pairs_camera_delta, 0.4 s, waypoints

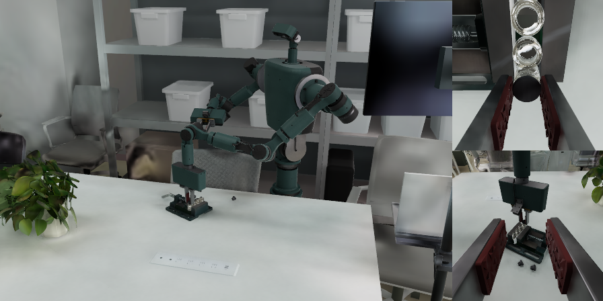R -104 -92 1968, -20 60 -78, -98 -7 19, 26. L -146 200 1779, 1 94 35, 76 22 -62, 18. Camera 870, 0 -94 -34

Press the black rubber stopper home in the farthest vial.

R: position x=+0 y=+0 z=+0 grip=+1 | L: position x=+0 y=-6 z=-3 rotation rx=-0.1 ry=+0.3 rz=+0.7 grip=+15
